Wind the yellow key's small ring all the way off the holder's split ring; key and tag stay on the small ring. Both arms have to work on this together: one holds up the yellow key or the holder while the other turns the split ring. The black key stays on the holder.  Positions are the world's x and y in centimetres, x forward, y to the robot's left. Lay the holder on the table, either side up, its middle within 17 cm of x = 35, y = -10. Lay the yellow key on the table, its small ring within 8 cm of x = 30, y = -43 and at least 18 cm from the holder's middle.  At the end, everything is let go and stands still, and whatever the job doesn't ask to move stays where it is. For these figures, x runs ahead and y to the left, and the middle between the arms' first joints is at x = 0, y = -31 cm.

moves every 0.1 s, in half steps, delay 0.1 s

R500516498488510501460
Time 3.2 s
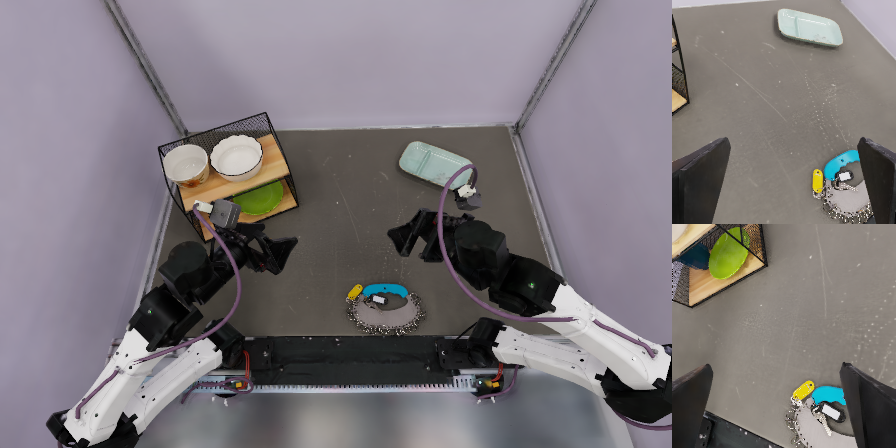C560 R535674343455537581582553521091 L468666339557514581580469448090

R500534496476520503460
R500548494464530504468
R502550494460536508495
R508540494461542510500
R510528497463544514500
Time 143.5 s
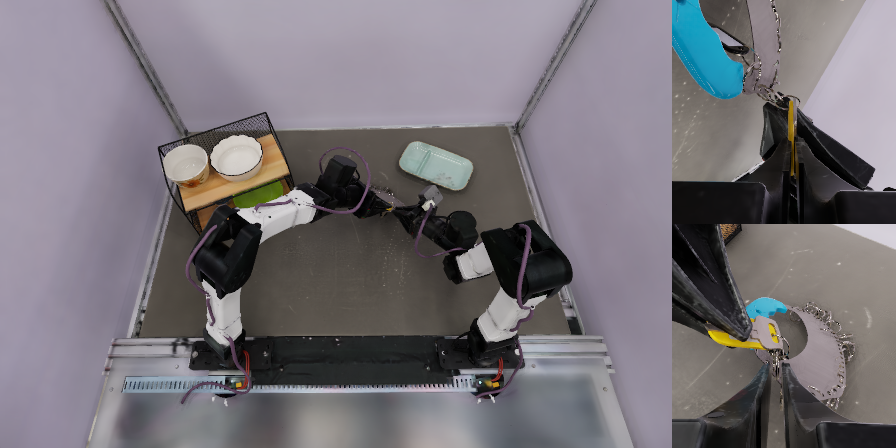C560 R536716382429505570571500571009 L530710381570561537544423546004

R498508500473500475500 L502506496
R502518500468500470500 L504506494
R500544492458500466500 L506506492
R501562488452500461500 L509504488
R503566484450500461500 L509504488
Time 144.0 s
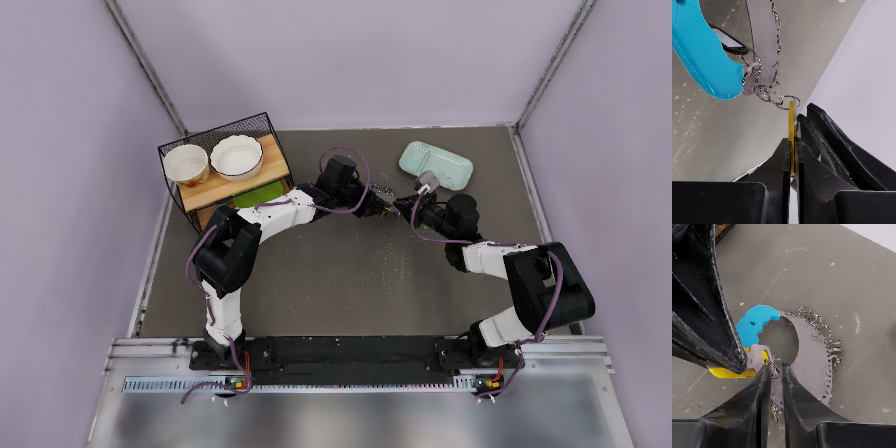C560 R535709384431517570571498570009 L530710381570561537544423546004

R505562480450500461500 L511502487
R505560476450500461500 L511502487
R506558472452498461500 L511502487
R506554470462498470500 L511502489
R506552470469498478500 L509502488
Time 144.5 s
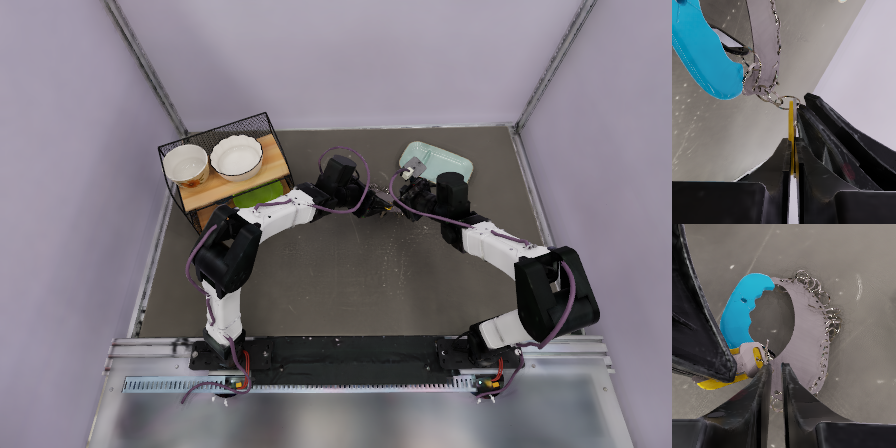C560 R535711386438542566572498569009 L530710381570561537544423546004

R506552472477498485500 L509502488
R503542478483498489500 L511502489
R501530486488496491500 L509502488
R499524490490496493500 L509502490
R498520494494498496500 L502502496
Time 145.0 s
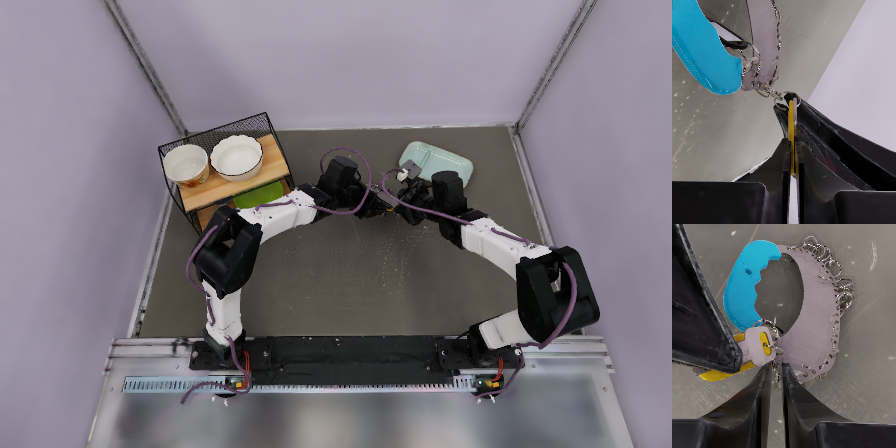C560 R536715383441552561572500570009 L531710380570561536545423545004

R498516498
R498510500
R500506500
hold
hold
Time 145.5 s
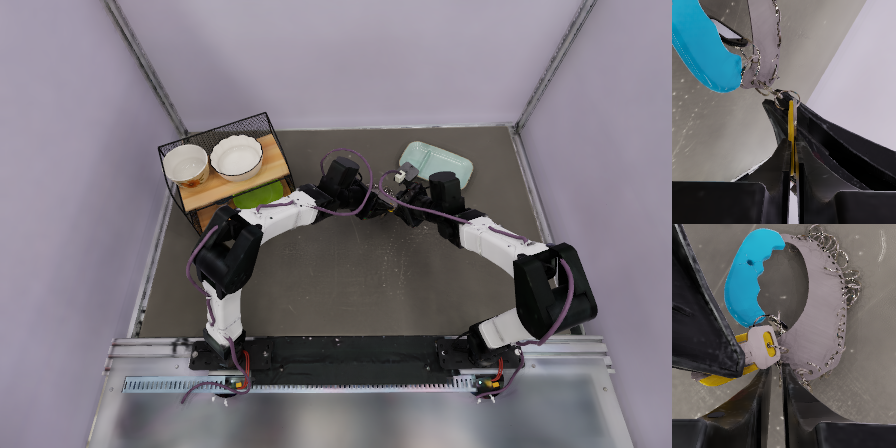C560 R536717382441555559571500570009 L532710379570562537544423546004

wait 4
R496502502500496500500
R494504504500494500500
R490506505500490500500
R488502507500488502500
R488494507502490504500
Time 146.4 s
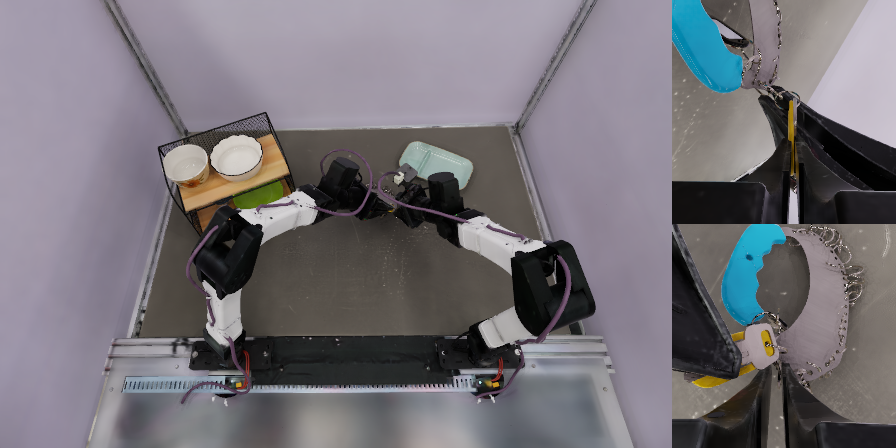C560 R536719382441556558570500571009 L532711379569562537544423546004

R490488505504492504500 L502496500
R492488504502494504500 L502496500
R492488504502494504500 L502496500
R494488504502496504500 L502496500
R494490504 L502496500
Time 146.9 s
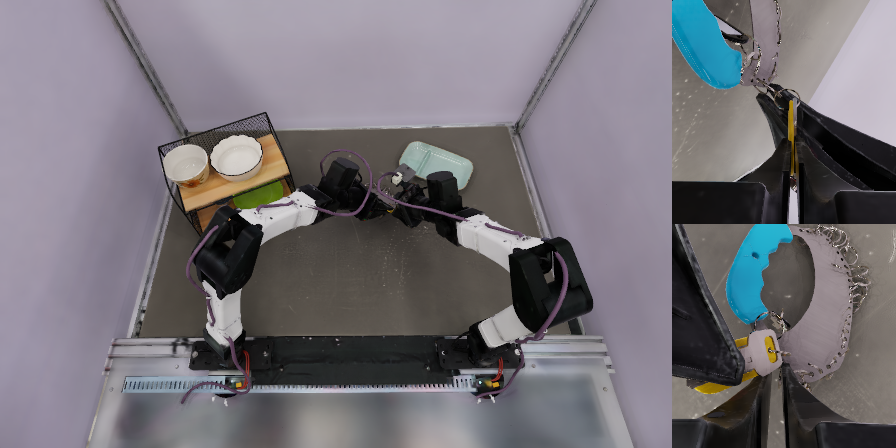C560 R535719382439556556568500573009 L531711379569562537544423546004

R494492504 L502496500
R494490504 L502496500
R494492502 L502496500
R494492502 L502496498
R496492500 L502496498
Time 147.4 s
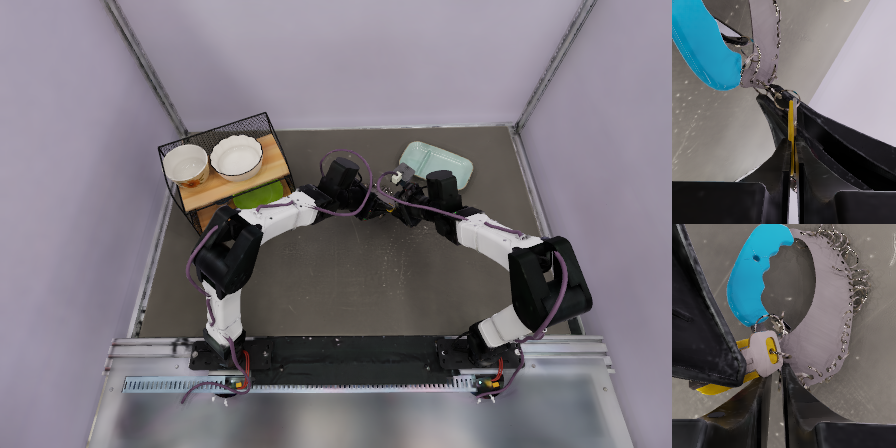C560 R535719383439556556568500574009 L531711380569562537544423546004

R496492500 L502496498
R496494502 L502498498
R498494500
R498494502
R500494502
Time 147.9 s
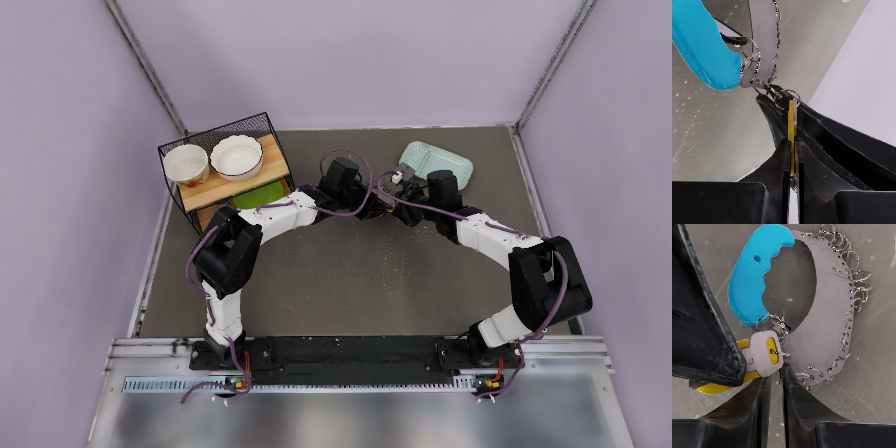C560 R534719383438556556567501574009 L531711380569562537544423546004

R498494502
R500496502
R500496502
R500496502
R500496502
R500496502
R500496502
R500496502
R500496502
R500494502506500504500
R498494502511498511500
R498494502515498515500
R494494500519496519500
R494494498519498521500 L502500496
R496492496519498521500 L502500496
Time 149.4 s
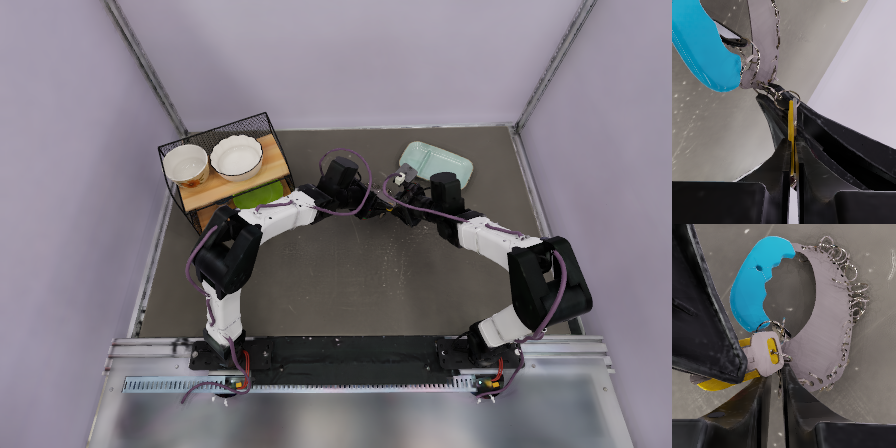C560 R534718383434549557566500575009 L531710380569562538544423546004

R496494496513500517500 L502500496
R498494496509500511500 L502500496
R498496496506500506500
R500498496504502506500 L500502496
R500500496 L500504496
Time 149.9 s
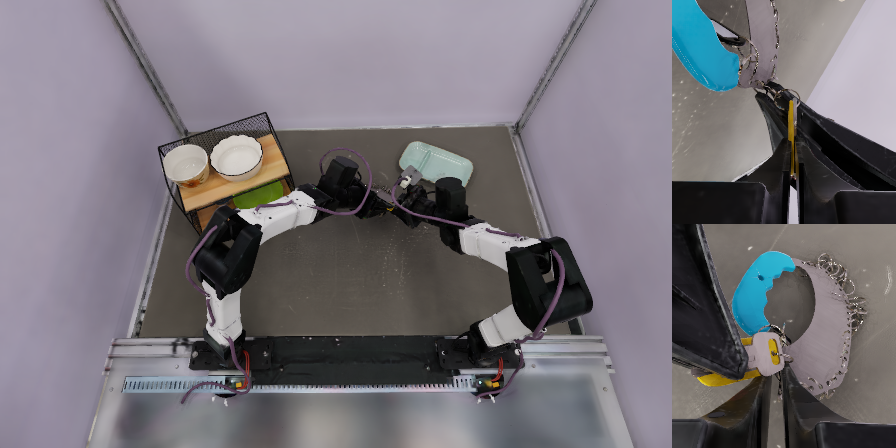C560 R534718384431542559565500576009 L531710380569561537544423546004

R500500496 L500504496
R500500496 L500504496
L500504496
R502502496 L500506496
R502502498 L500506496
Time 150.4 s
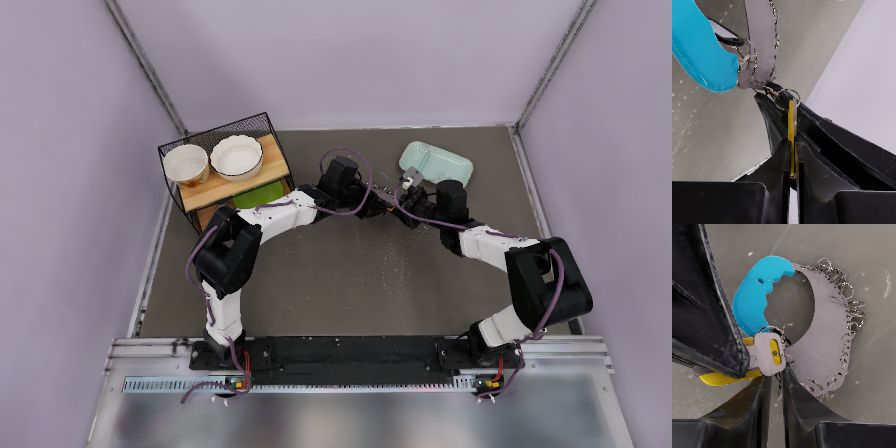C560 R534717383430539561566500575009 L531710380570561537544423546004

L500504498
R504502500 L498506498
R504502500 L498504498
R502502500 L498504498
R502502498 L498504498
L498504498
L498504498
L498504500
L498506500
L498506500
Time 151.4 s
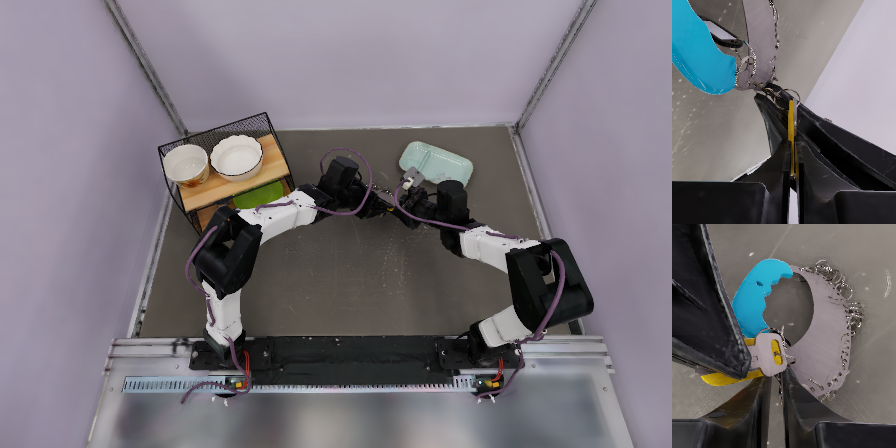C560 R534717383430539561566501575009 L532710380570561537544423546004

L498506500
L498504500
L498504500
L498504500
L498504500
L500504500496494504497
L500504500492486504497
R500500500500504498500 L500502500490480505497
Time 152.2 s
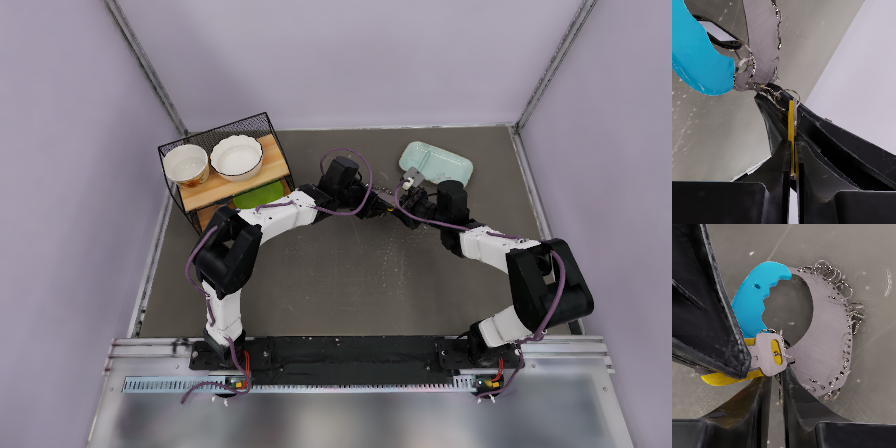C560 R534717383431539560566501575009 L532710380569562537544423547004

L500500502488476505497
R500494504502506500500 L500496502488474505497
R498492504502506500500 L500494504488472507497
R496492504 L500494504492478506497
R496492504 L498494504494486504497
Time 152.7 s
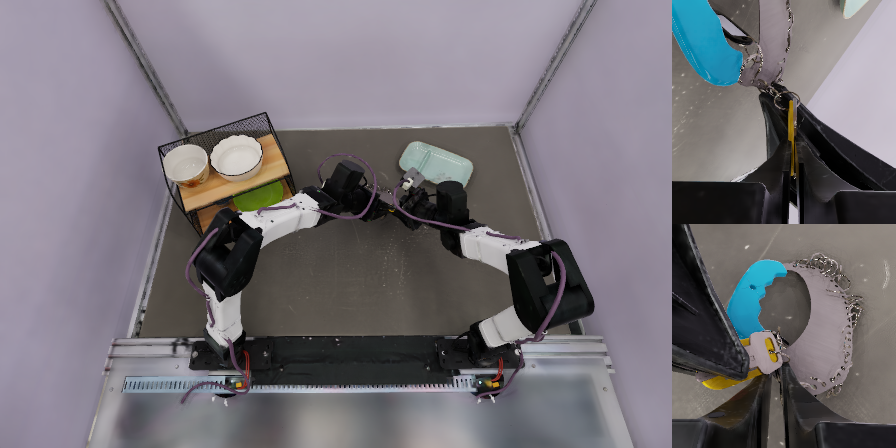C560 R535718383433541562568501574009 L532711379563566541539427556004

R494492502 L498494502496492502497
R494492502 L498494502
R494492502 L498492502
R496492502 L500492502
R496492502 L500492502
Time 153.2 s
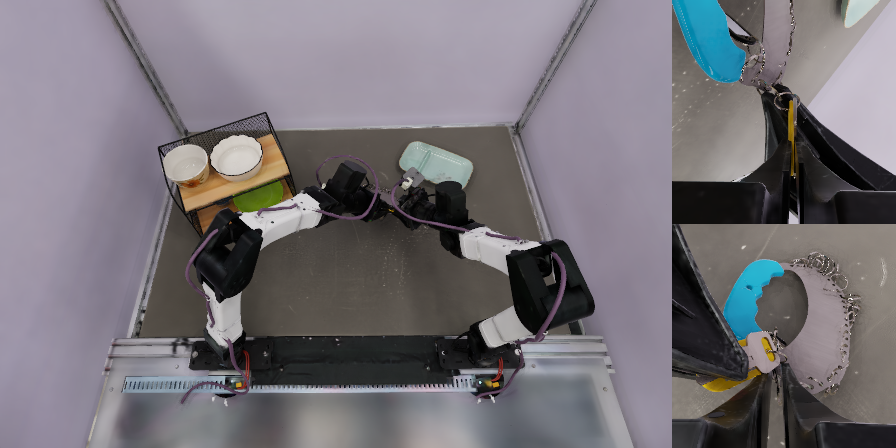C560 R534718383434541563569501572009 L532711379560568542538429559004

R496494502 L502492504
R498494502 L502494502
R498496502 L502494504
R498496502 L502496504
R498496502 L502496502
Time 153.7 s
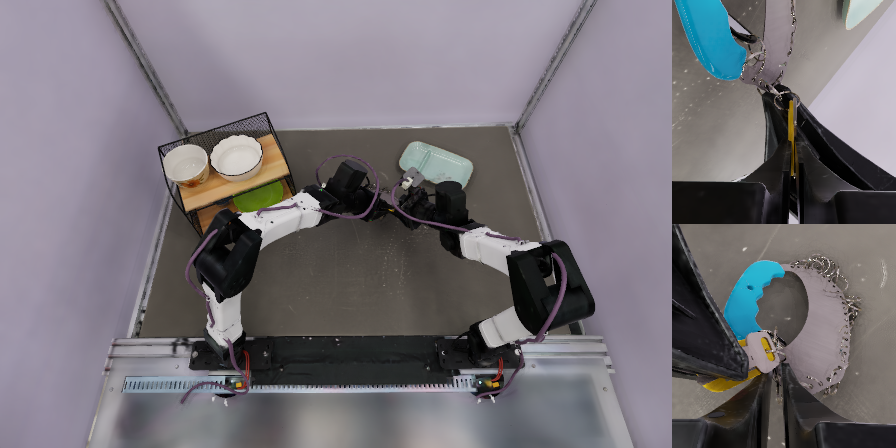C560 R534718383434541563569501572009 L532710379559569542538430560004

L502496502
R498496502 L502496502
L502496502
L502496502
L502496502
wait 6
R498500500502498500491
R498500500502498500491
hold
hold
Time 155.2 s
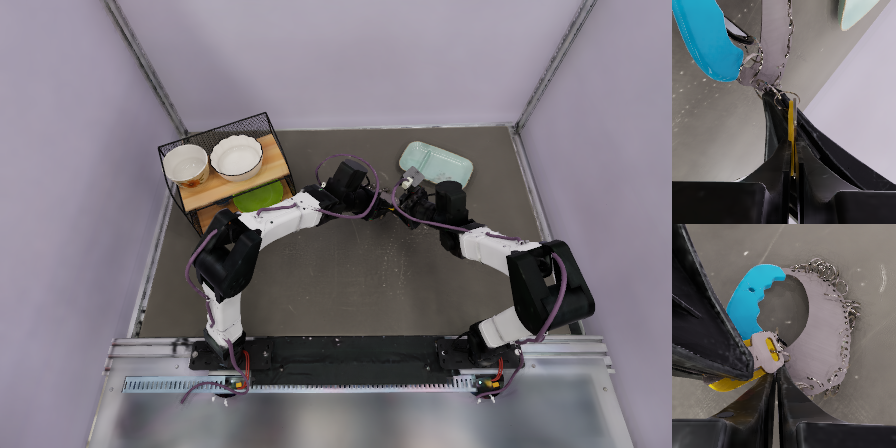C560 R534717383433540563569501573003 L532710380559568543537429560004

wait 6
R502502500504502506498 L496502500496504494497
R502502498509502511498 L492502504495506490497
R502502498509502511498 L490504501495506490497
R502506496509502515498 L488508503493508486497
R504510494507504518498 L482514503491508485497
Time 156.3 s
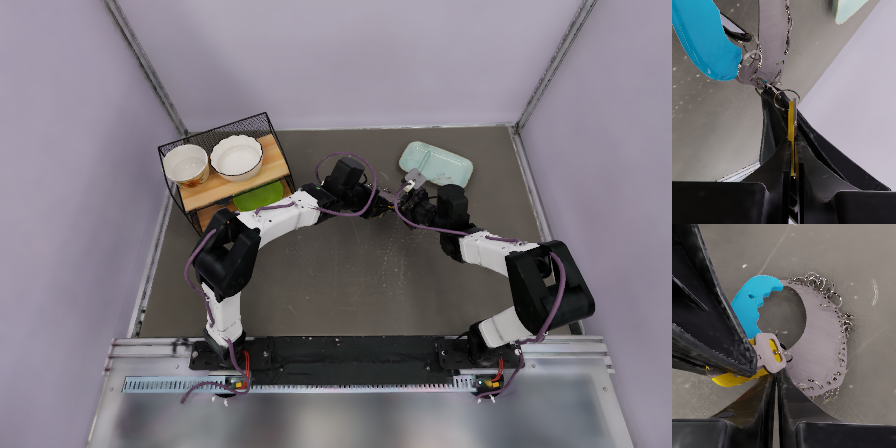C560 R534715384432533566569497573003 L532708380563566542536428560004

R504516492507504520498 L478518505487508483497
R504518492507504522498 L474522507487508483497
R506518494507504522498 L475522509487508481497
R508518494507506522498 L479524509487508481497
R512520497505506520498 L481526513487506481497
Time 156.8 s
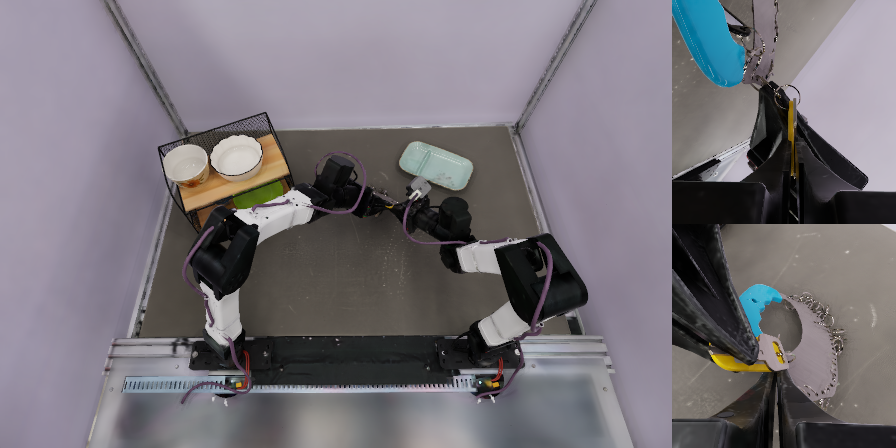C560 R532714383429516568568496573003 L530707380573560533532427561004

R514522497503506518498 L483532517485504481497
R516526497499506516498 L483536519485504481497
R516528495497506514498 L481540521485504483497
R516528495493506510498 L481540521485502483497
R516528497490506505498 L479540521485502483497
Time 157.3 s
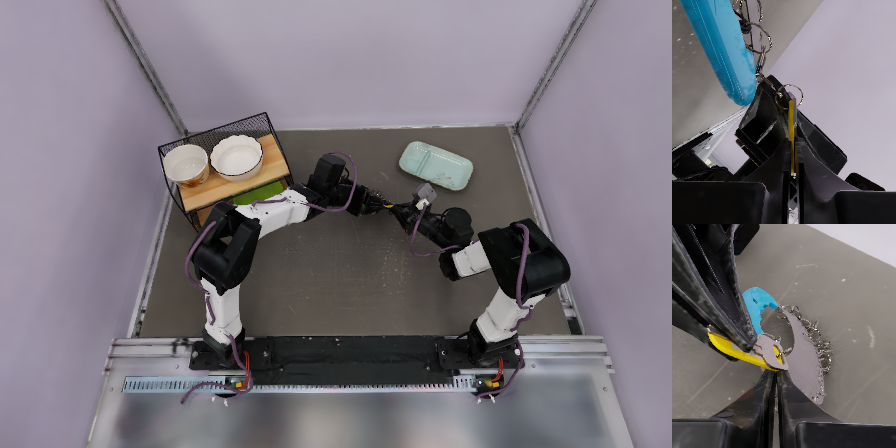C560 R532713383427501569569495573003 L530707379583551524527427563004

R516530497486506503498 L479540521487498489497
R516534497484506501498 L479542521488496497497
R516538497482506501498 L481546519490492503497
R516538497482506499498 L481546519492490506497
R514536499484506497498 L479546521492490506497
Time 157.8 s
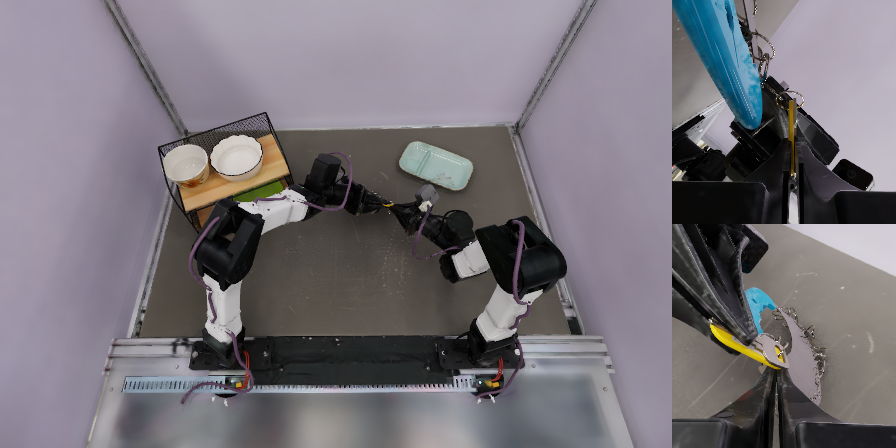C560 R532712383427498569569496573003 L530706379587545518524427564004

R510532499486506497498 L479544523494490506497
R506528500488504497498 L479540521494490506497
R506522502490504497498 L483532517496490506497
R504514502494502498498 L489516511498492504497
R502504502 L497504510
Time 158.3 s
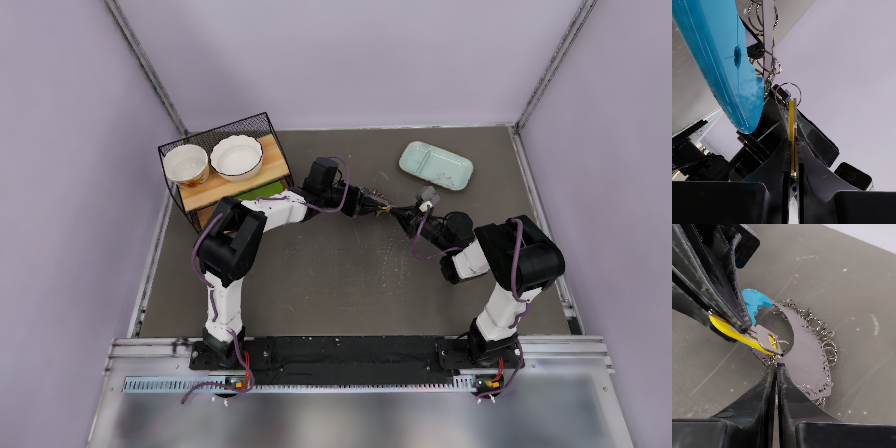C560 R533716382428503569569500572003 L528711381586547519524430567004

L500500508
L500500508
R502496502 L500498504
R500494502
R500494502
